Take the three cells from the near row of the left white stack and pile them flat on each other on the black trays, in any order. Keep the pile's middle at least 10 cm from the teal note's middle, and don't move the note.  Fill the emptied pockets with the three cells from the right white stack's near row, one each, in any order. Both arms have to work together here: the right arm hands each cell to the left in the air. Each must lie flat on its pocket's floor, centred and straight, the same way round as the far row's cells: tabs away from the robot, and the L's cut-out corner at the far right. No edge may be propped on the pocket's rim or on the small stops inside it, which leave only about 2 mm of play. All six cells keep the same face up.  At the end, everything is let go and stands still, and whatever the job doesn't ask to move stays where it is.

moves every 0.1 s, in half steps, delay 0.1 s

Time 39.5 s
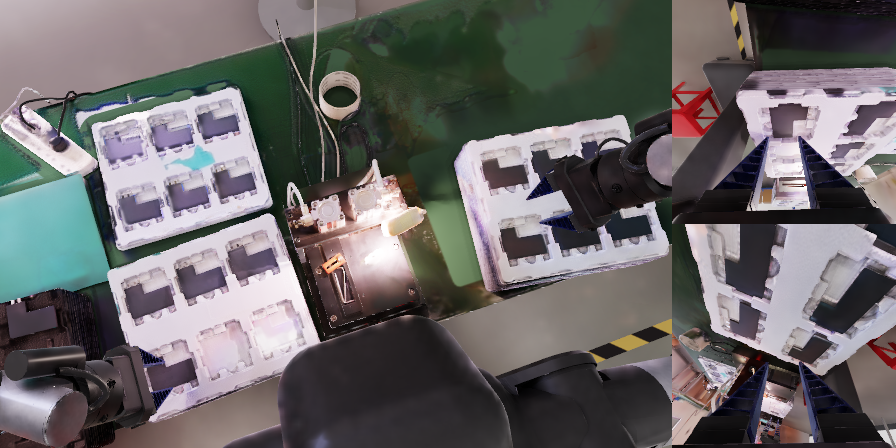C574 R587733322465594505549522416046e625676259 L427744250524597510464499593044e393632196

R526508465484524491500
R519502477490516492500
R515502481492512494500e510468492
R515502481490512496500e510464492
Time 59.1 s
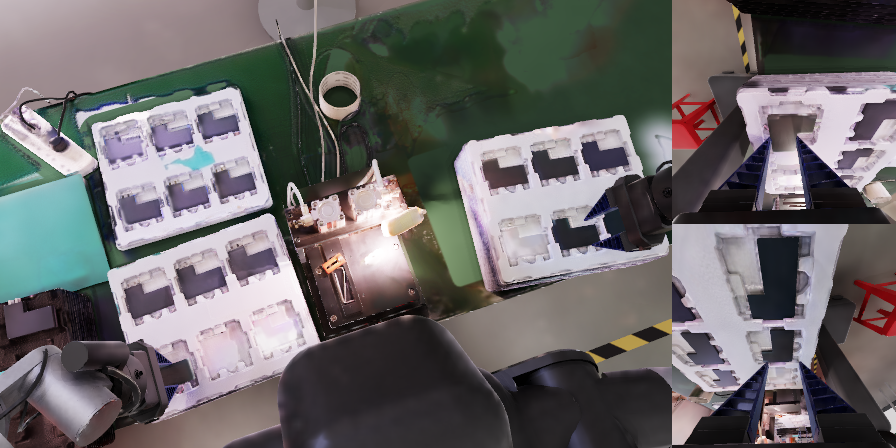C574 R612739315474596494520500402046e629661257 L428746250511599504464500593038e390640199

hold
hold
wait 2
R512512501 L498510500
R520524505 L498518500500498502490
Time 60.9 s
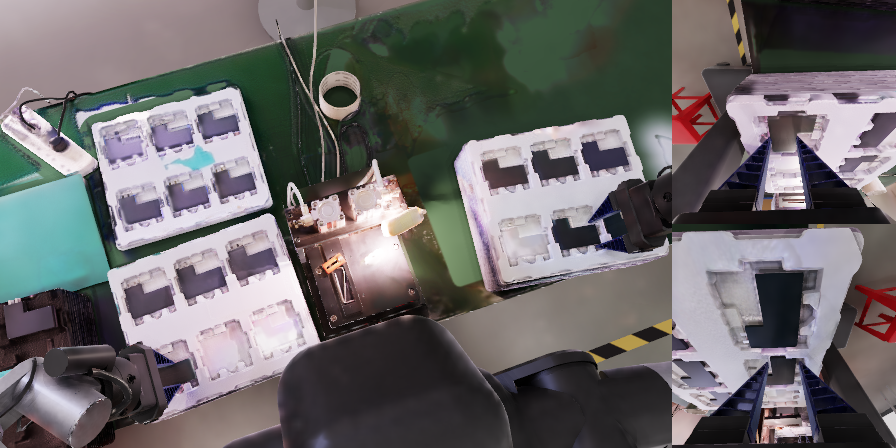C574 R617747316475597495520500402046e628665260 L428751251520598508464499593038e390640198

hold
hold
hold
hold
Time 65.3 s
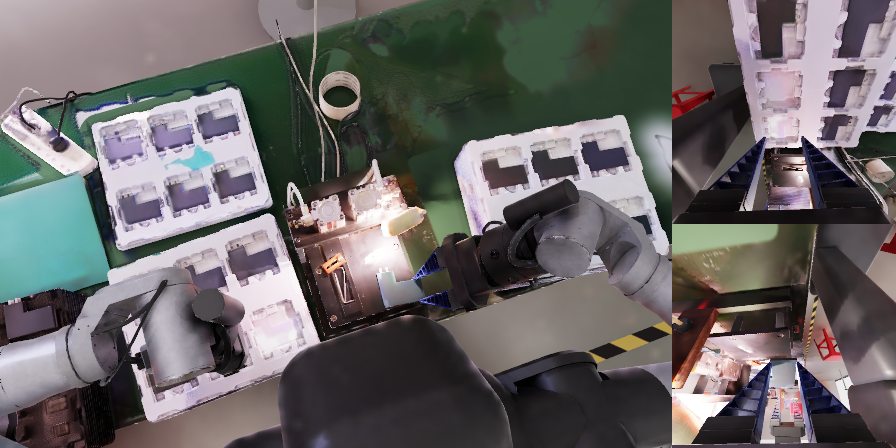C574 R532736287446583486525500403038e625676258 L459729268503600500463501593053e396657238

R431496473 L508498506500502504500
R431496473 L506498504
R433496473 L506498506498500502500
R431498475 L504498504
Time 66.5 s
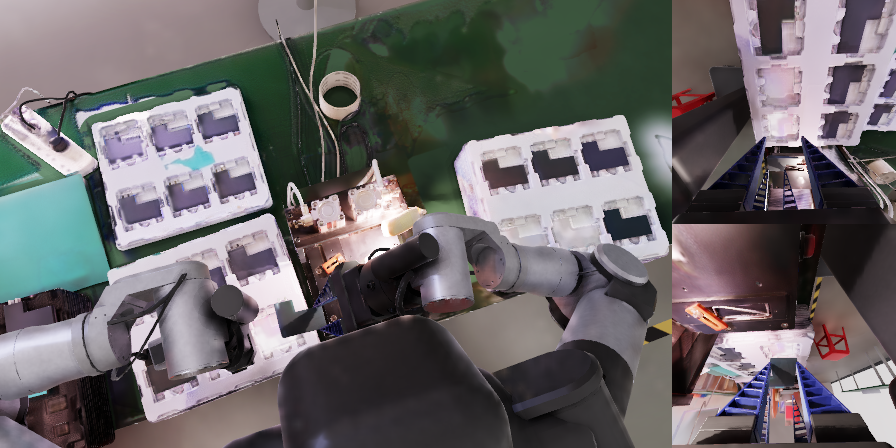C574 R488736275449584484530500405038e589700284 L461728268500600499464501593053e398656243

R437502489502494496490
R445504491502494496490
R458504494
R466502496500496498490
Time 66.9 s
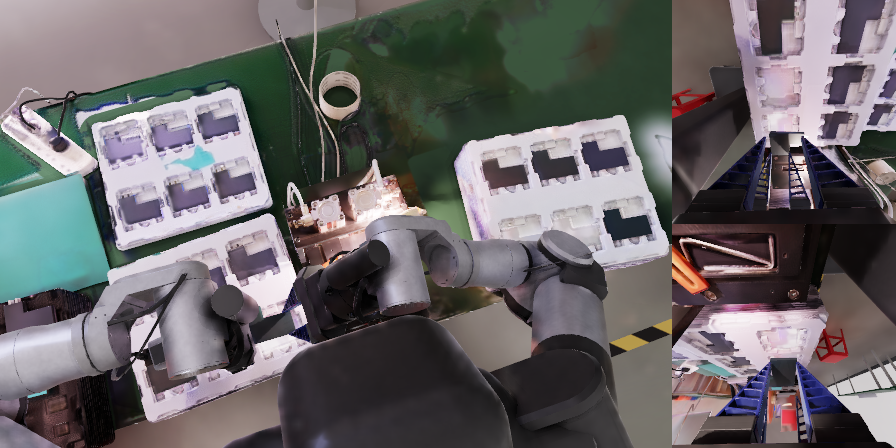C574 R477737273451585483533500406038e576703288 L461728268500600499464501593053e398656243

R472502497
R484502499
R488502499
R486500499502498498490
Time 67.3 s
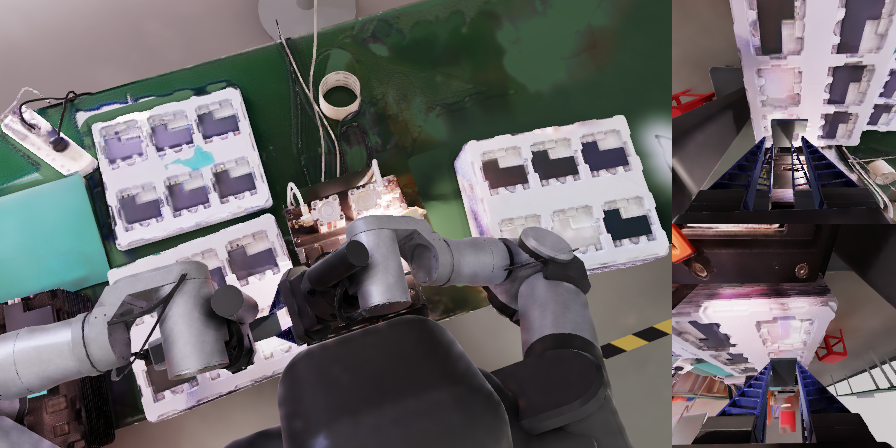C574 R472737272452586482535500406038e570703289 L461728268500600499464501593053e398656243

R486500497
R486502499
R488502499
R488500499500498498490 Le500490500
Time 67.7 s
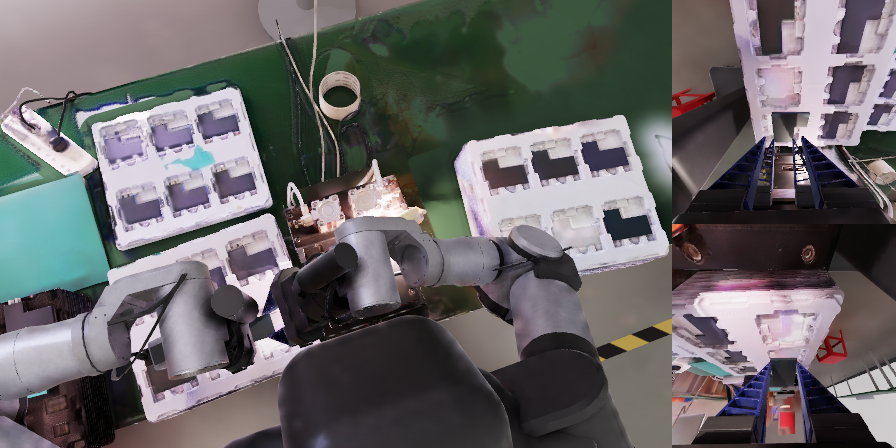C574 R469737272452586482536500407038e567703290 L461728268500600499464501593053e398656243

R490500498 Le500490500
R496500500
hold
hold
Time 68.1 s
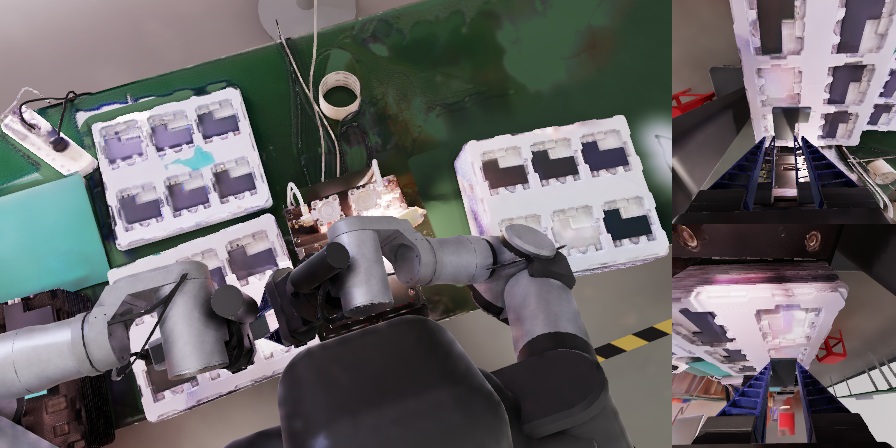C574 R468737272453586482536500407038e565703290 L461728268500600499464501593053e399655243

hold
L502514502
L506528504502502500500
L508532500
L506528498
L502524498
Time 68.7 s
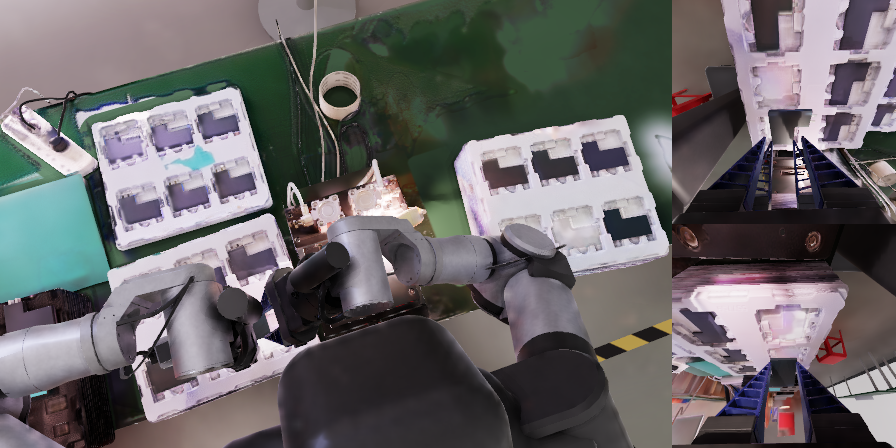C574 R468737272453586482536500407038e564703290 L462733269500600501464499593053e399657243

L500520498
L500510496500502498469
L502504498500502498469
L500502498500502500481
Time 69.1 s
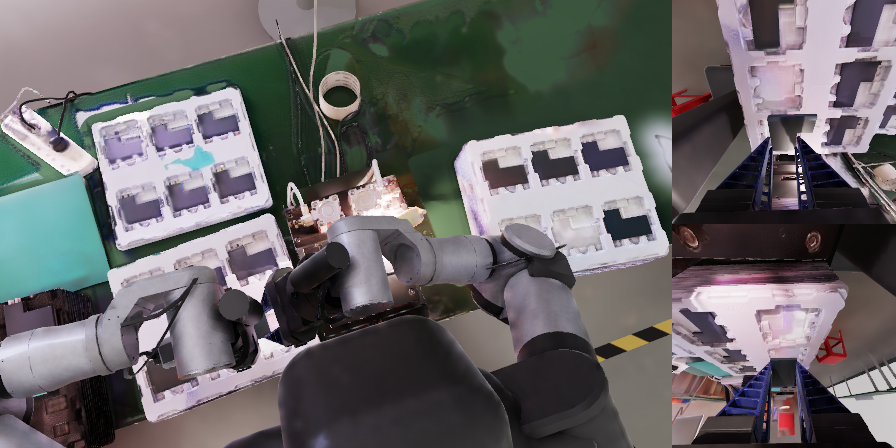C574 R468737272453586482536500407038e564703290 L462736269501600500465500594037e399659243

L500500500500502500485
L500500500500500500485
L500500500500500500485
R500500500500500500514
R500500500500500500514
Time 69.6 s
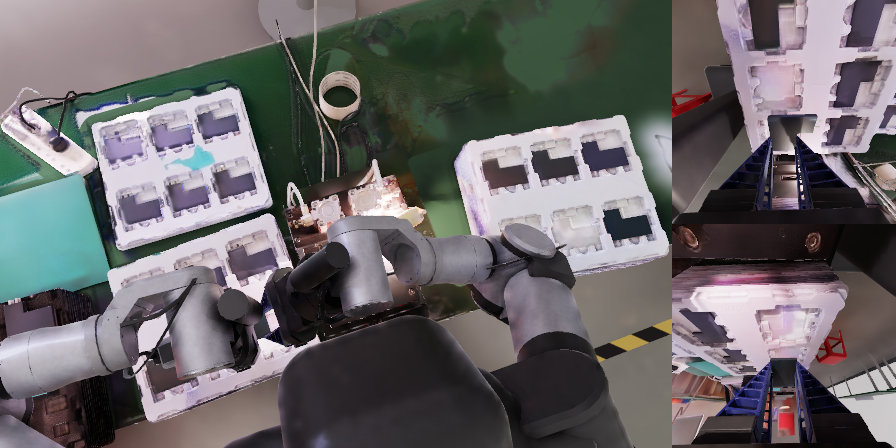C574 R468737272453586482536500407039e564703290 L462736269501600500465500594037e399659243

R500500500500500500510
hold
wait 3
R518498505
R537496512
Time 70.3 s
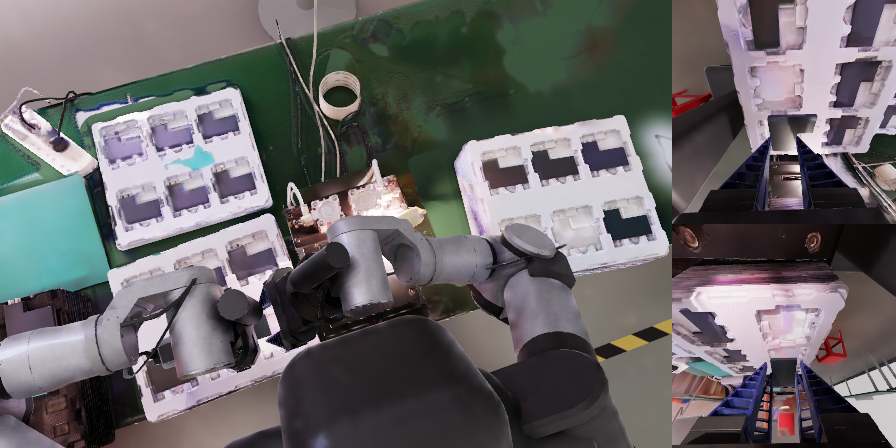C574 R469737272453586482537500407050e566703290 L462736269501600500465500594037e398659242

R555492511496504498500 L492504494500500498490
R564488507492506496500 L483510489502500494490
R556490505494506496500 L483510489502500494490
R556490503494506496500 L485508489502500494490
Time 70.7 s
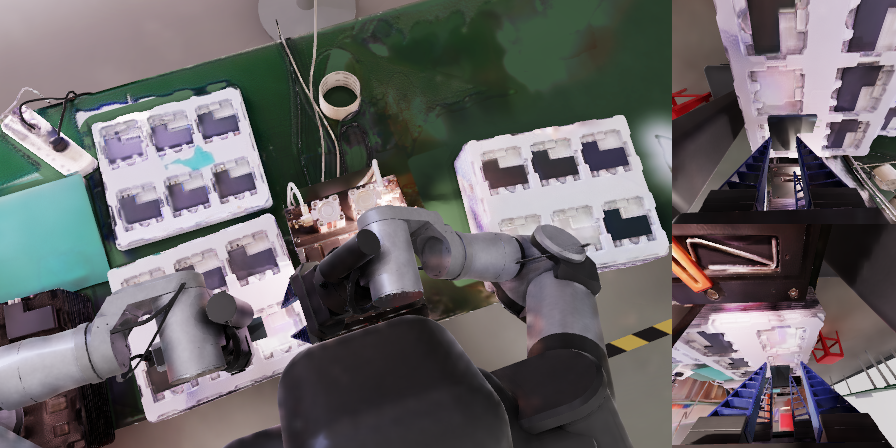C574 R480736274455587480535496406050e575702290 L459737268503600501465500594037e396659238

R564490499492506494500 L485508489504498494490
R564490503492508494500 L481508487504498494490
R564490505492508494500 L485508487502500494490
R568492507492506494500e569472487 L485510489
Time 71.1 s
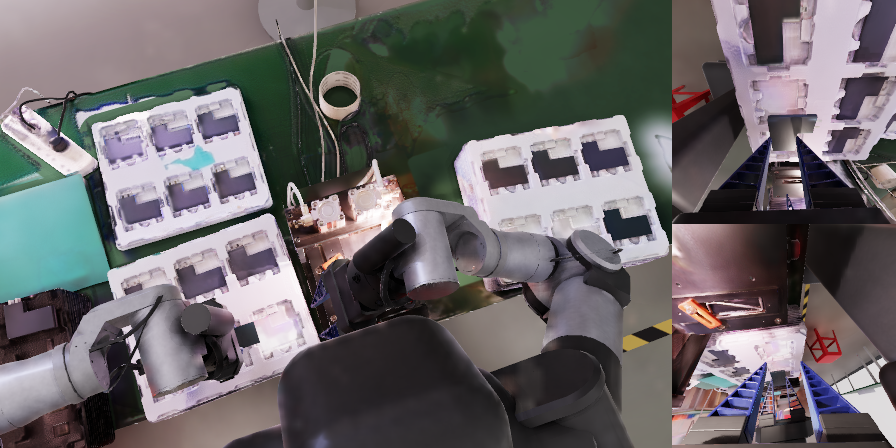C574 R493734274458587477530489405050e586699288 L456739266507600503464500593037e393657231

R564492509494506496500e567468485 L488510491502500496490
R565494513496506498500 L490510490
R567494513 L491510488500498496490
R565496515498504498500 L493508488
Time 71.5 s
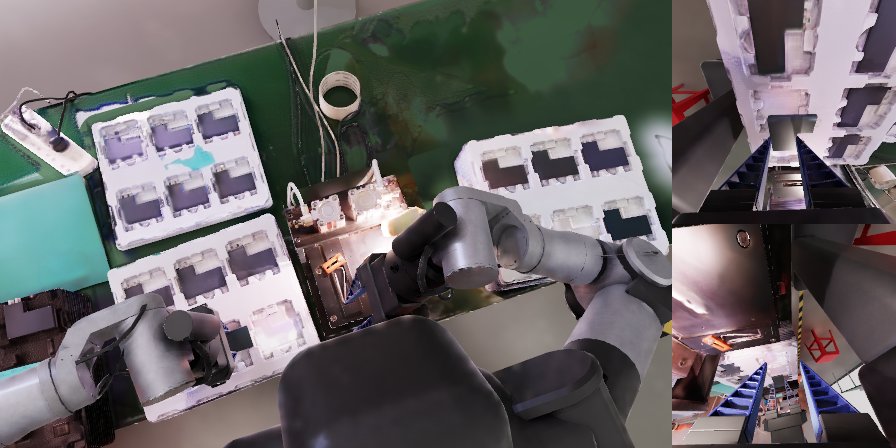C574 R507732276459588474527485405050e600693284 L453741264510599504464500593037e391656225

R563498519498504498495 L492510490
R565498523498502498495 L496510490
R563500523 L498510490
R563500523 L498508492
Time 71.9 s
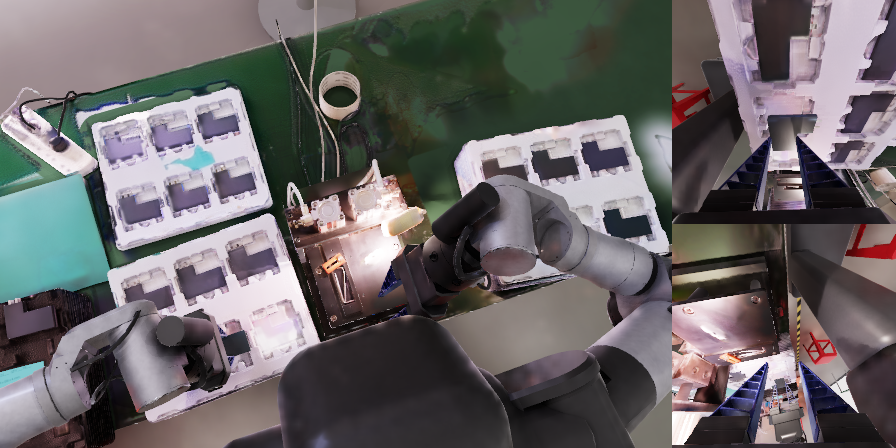C574 R522732280460588473527483405046e612686276 L452743262510599504463500593037e390656222

R565502523 L498508492
R563502525 L498508492e497508486
R563502525 L498508492e497508486
R567500525 L498506494
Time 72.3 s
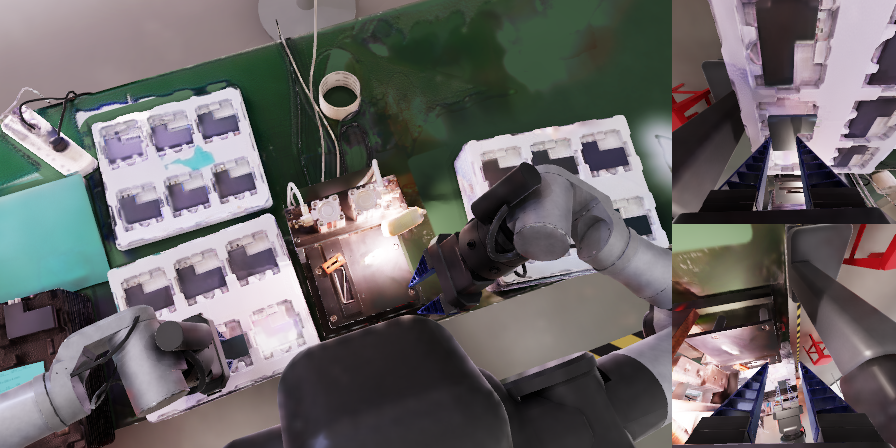C574 R534732284460588473527483405045e619681269 L451745261511599504463500593037e390657221

R565502525 L500506496
R565502525 L500506496
R567502525 L500506494
R565502523 L500504494
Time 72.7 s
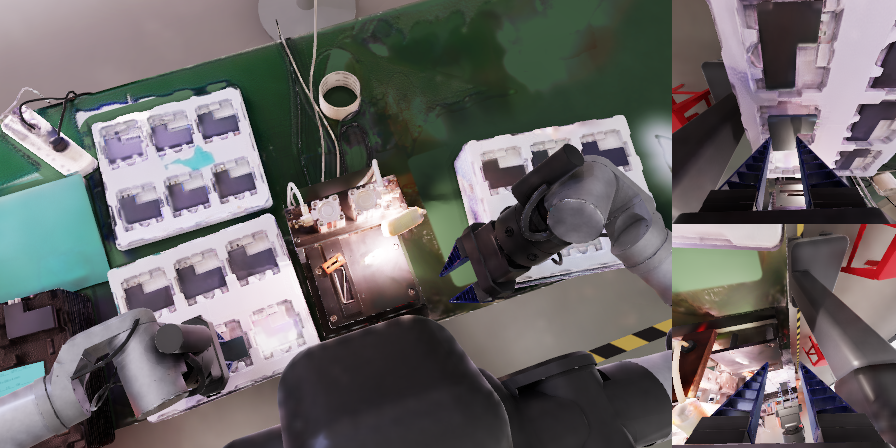C574 R547732288460588473527483405045e623677263 L451746260510599504463500593037e389658220

R565502523502504496500 L500502496
R569504525504504494500e515468479
R565504523504504496500e515464485
R565506523504504494500
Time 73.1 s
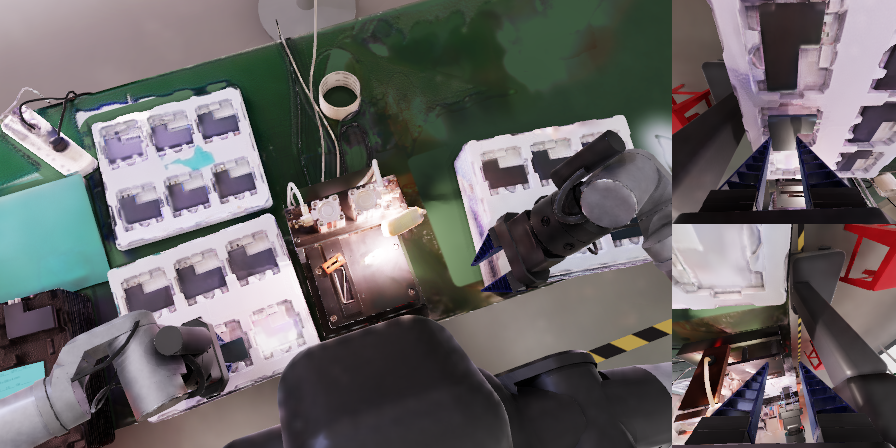C574 R561732293462589475526484405045e626673258 L451746259511599504463500593037e389658219

R567506525504502492500
R565506523506502492500
R565506523506504492500
R567506523506502492500e508468492
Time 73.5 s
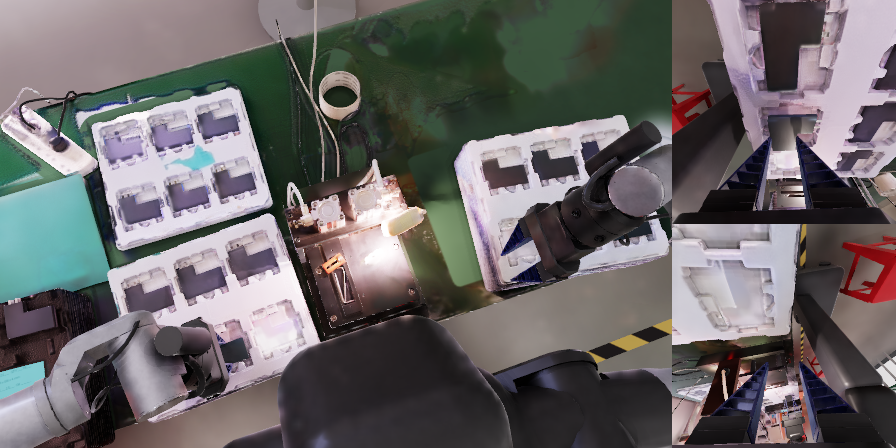C574 R574733298466592479524487404045e628669256 L451746259511599504463500593037e389658219

R563506523506502492500e508464496
R565506523506504492500
R569508523506504492500
R565506521504502492500
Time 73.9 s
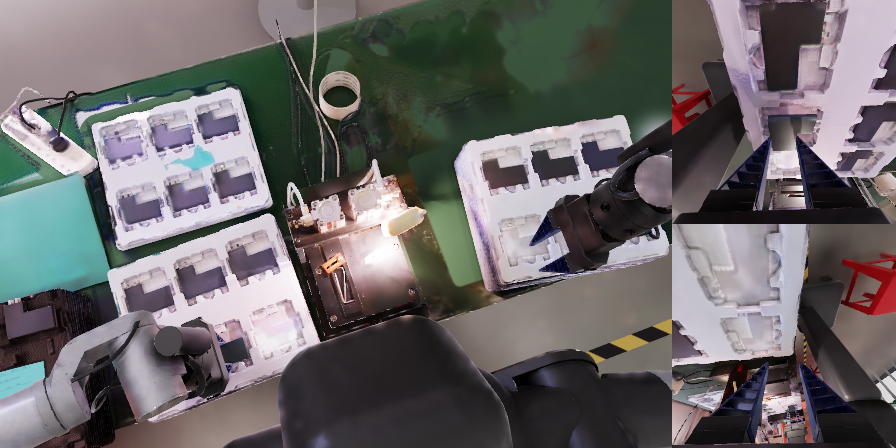C574 R589735303472595484523490403045e629663255 L451746259511599504463500593037e389658219

R565506521504502492500e502478502
R569506525506502492500e502476502
R565506523506504492500
R565506523506504492500
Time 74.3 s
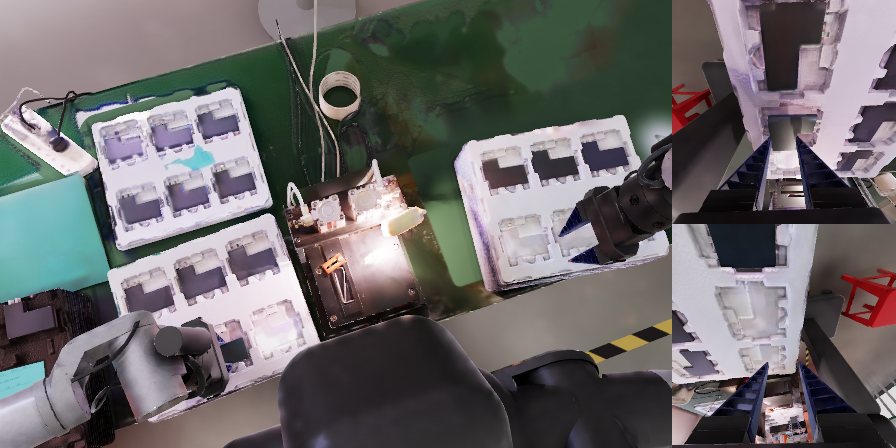C574 R600736307477596486522492403045e629661255 L451746259511599504463500593037e389658219

R569506523506502492500
R565506523506502492500
R563506523506502494500
R565506525506502492500
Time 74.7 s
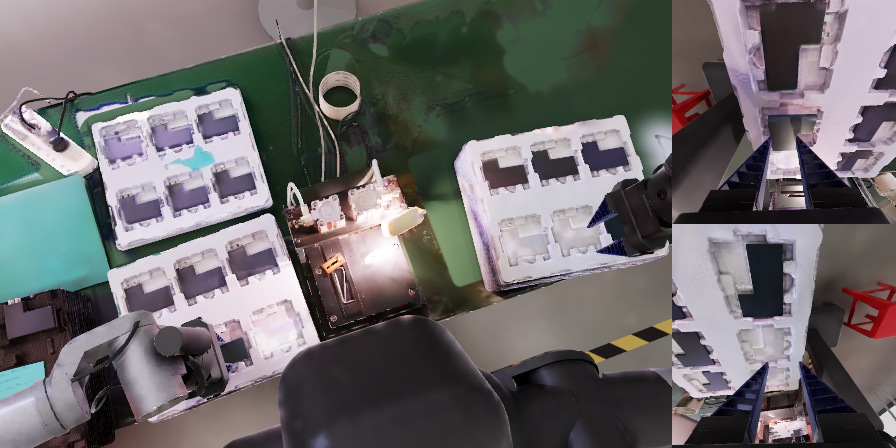C574 R614737312482598491522495402045e629660256 L451746259511599504463500593037e389658219

R565506523506504492500
R557506521506502494500
R551506518506502494500
R541504514504502494500
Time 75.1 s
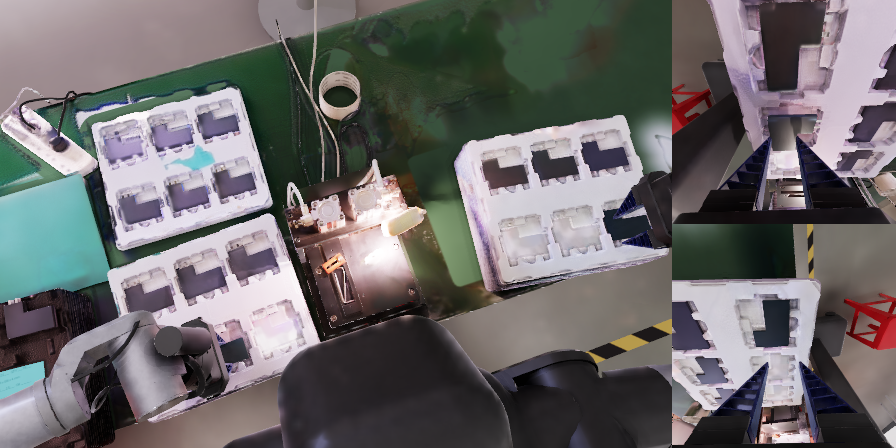C574 R626738316487599495521498402045e628659259 L451746259511599504463500593037e389658219

R535504512
R529502511502502498500
R518502505
R514502505502500498500
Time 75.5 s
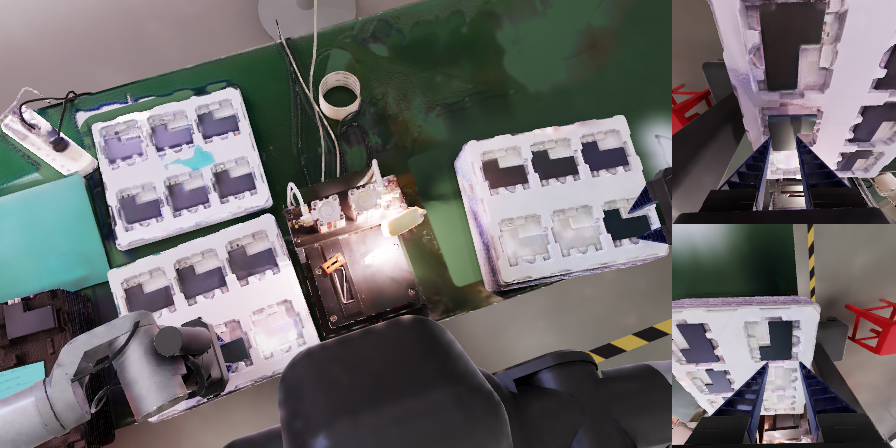C574 R632739318489599496520499402045e628659261 L451746259511599504463500593037e389658219

R514502505
R514502505502500496500
R514502505
R514502505
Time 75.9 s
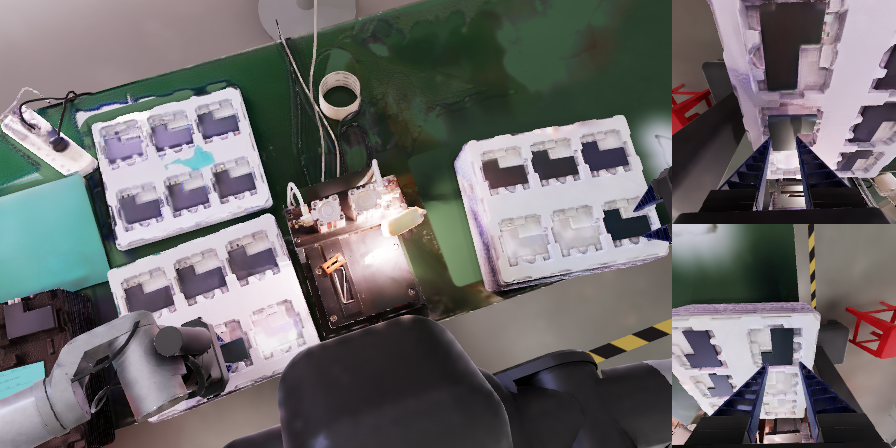C574 R635739319491600497520499402045e628659262 L451746259511599504463500593037e389658219

R514502505502502498500
R508500502
hold
hold
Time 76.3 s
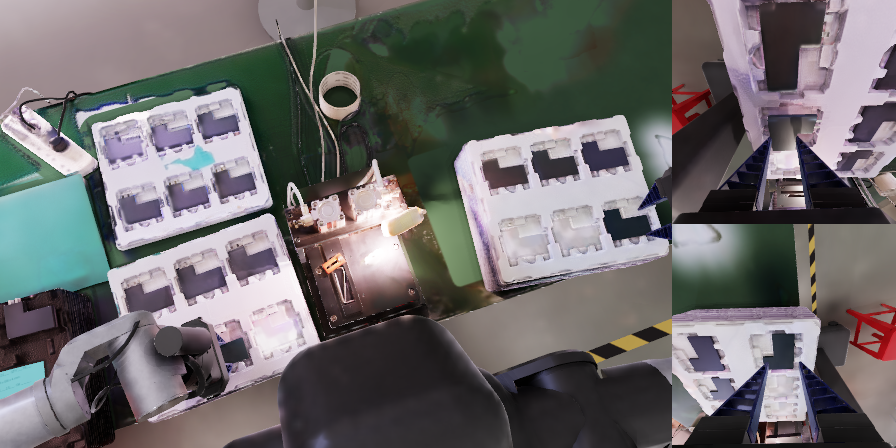C574 R637739320492600498520500402045e627659262 L451746259511599504463500593037e389658219

hold
hold
R510510502 L498506500502500496490
R518518503 L498510500504502494490
R520524505 L496512498
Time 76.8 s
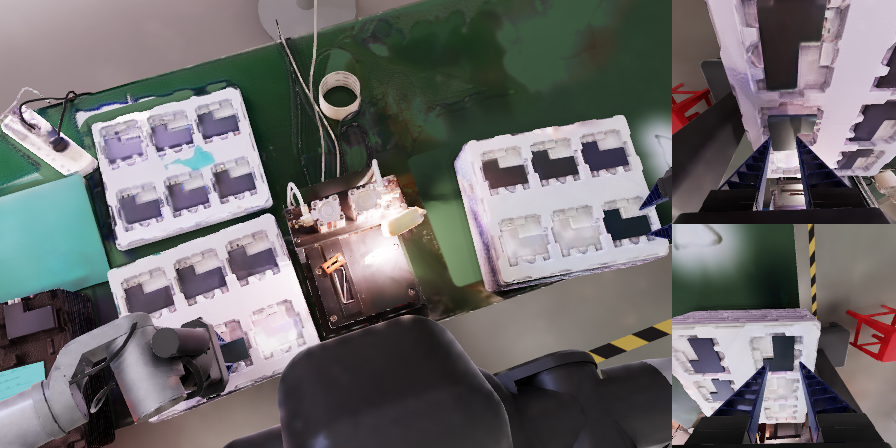C574 R638740320492600498520500402045e627659263 L451747259513599505464500593037e389658218

R518524505 L498512500
R514520503 L500510502
R508516502 L502510502500498496490
R502516502 L502508502
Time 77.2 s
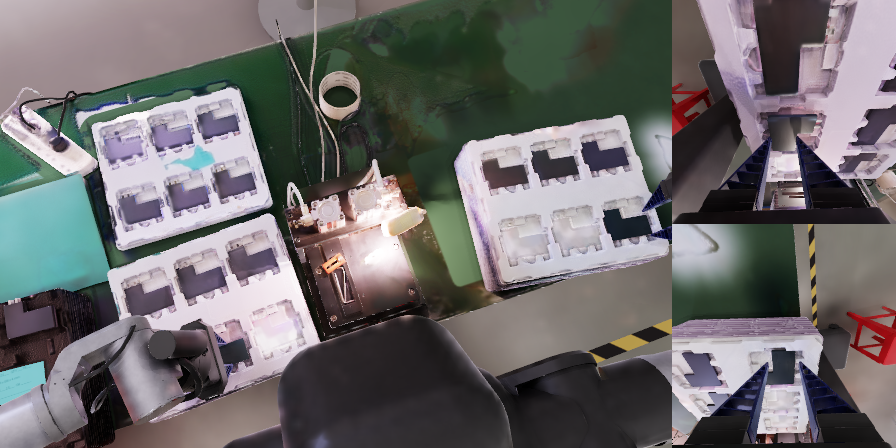C574 R642744321492600498520500402045e626662266 L451749259515599506465500594037e389658216

R500514500 L498506500502498498490
R500512500 L500506500504500492490
R500512500 L498508498503500488490
R498510500 L498506498504498490490
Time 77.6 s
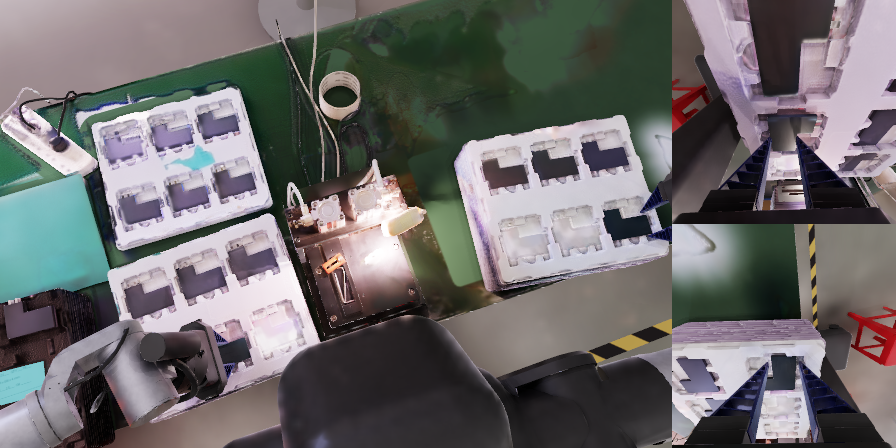C574 R642747321492600498520500402045e626664267 L451750260519598508465499594037e389657214

R498510500 L498506498504498490490
R500508500 L498506498504500490490
R500506500 L496504500502498494490
L496502500
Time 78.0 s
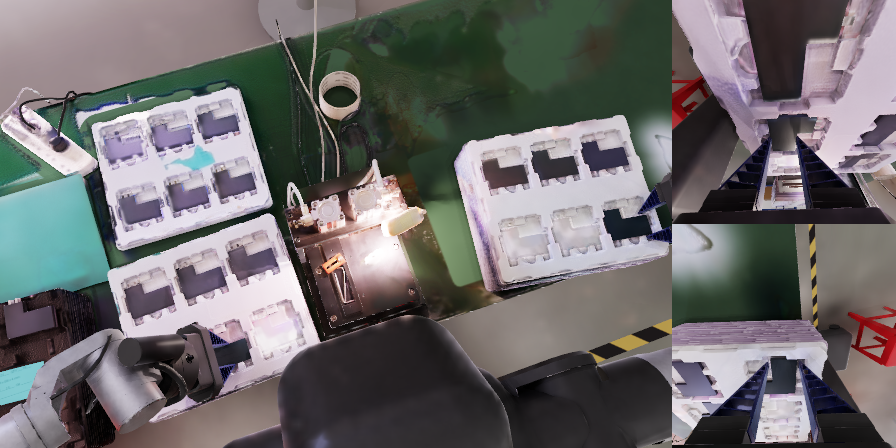C574 R642748321492600498519500402045e625665267 L451751259526596510465499594037e388655210

hold
hold
hold
R500502500500498502477 L498500502498500500514
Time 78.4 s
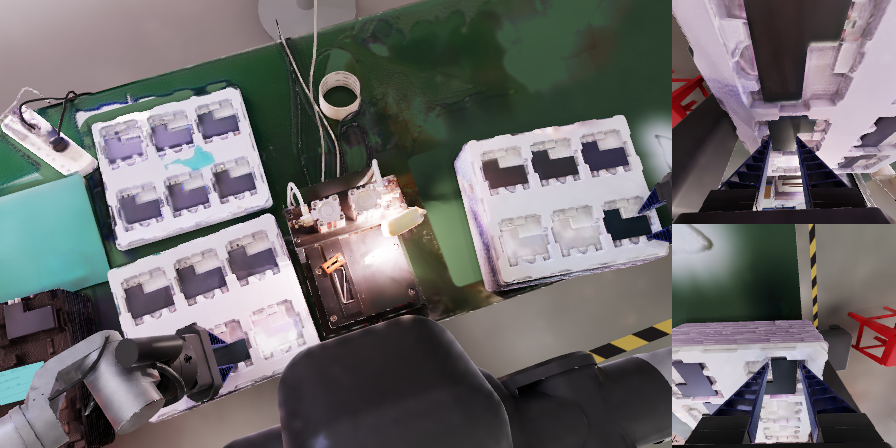C574 R642748321492600498519500402045e625665267 L451751259526596511464499593037e388655209

R500502500500498502477 L500500500498500500508
R500502498498500500486 L500500502
R498502498498500500486
R498502498500500500486
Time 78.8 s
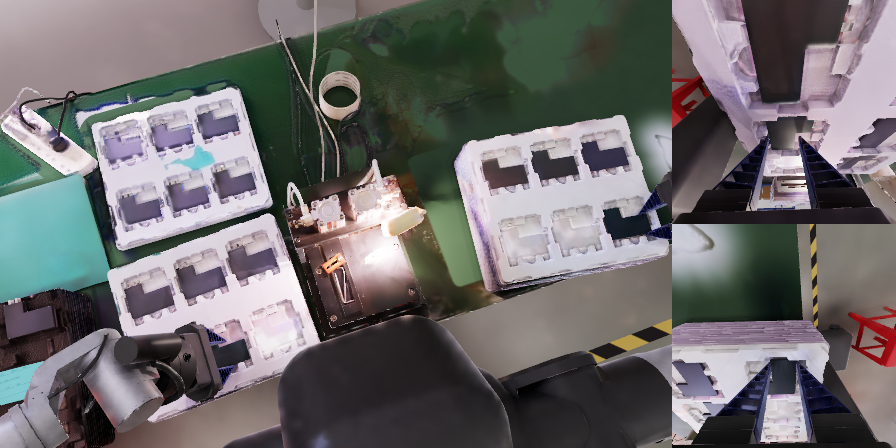C574 R642748322492600498520500402038e625665267 L451751259526596510464500593045e388655209

hold
R500492498 L500488500
R500480498 L500476500
R496468498 L500462506
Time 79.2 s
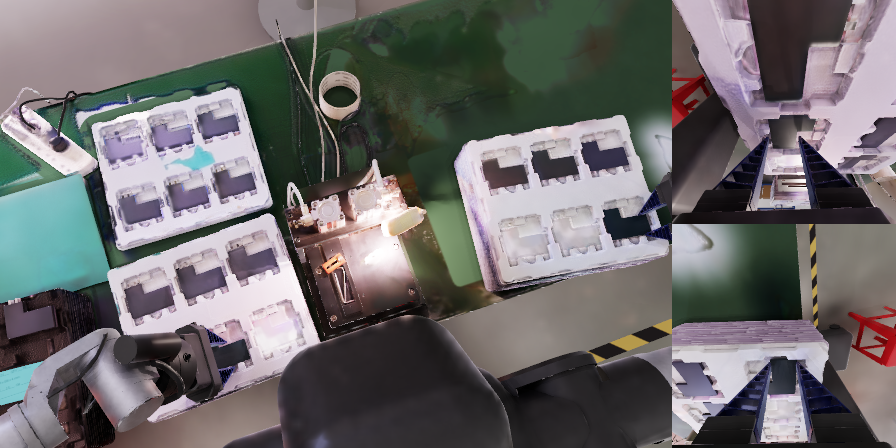C574 R642748321492600498520500402038e625664267 L451750259526596509464501593045e388654209

R492458500500498504490 L504454508
R468460494497496514490 L507454516502500500509
R447464488495496522490 L509460520502500500509
R457476490497498518490 L505472516502500502505
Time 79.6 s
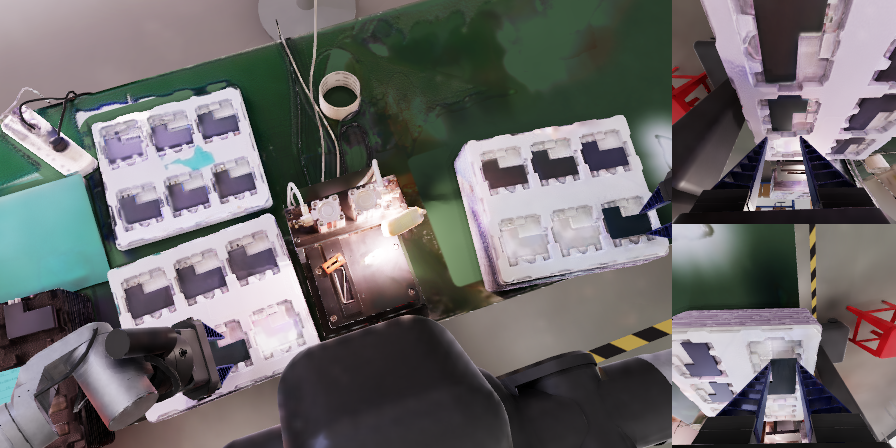C574 R637741319485599496520499402038e626661266 L452742261526596509464501593050e388650209

R453480490499498514490 L505476514
R439482483497496516490 L509476512
R439484483497496516490 L509476514
R439492483499498512490e509486478 L509480512500502502500
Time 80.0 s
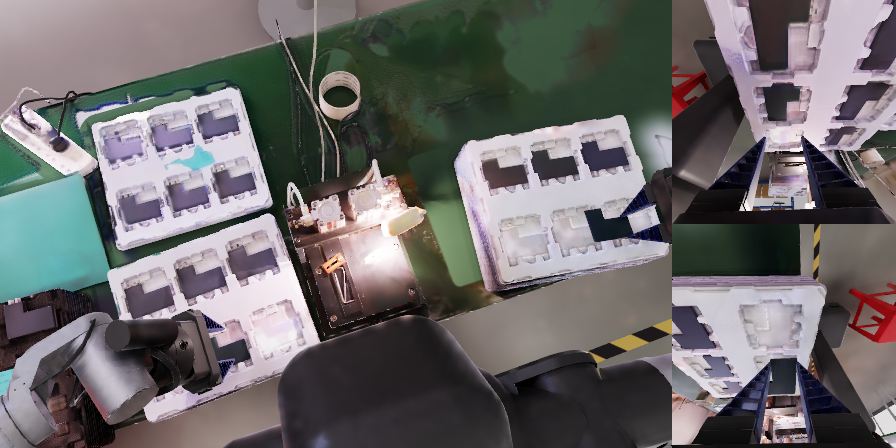C574 R626737317473596493521499402038e627661263 L453737263526596510464500593053e389649211

R435496481498496510490e511482473 L511480512498500506500
R441496477498494508490 L511482514498500506500
R439496481498496508490 L513484511498502508500
R433498479498498508490 L512486509497500512500
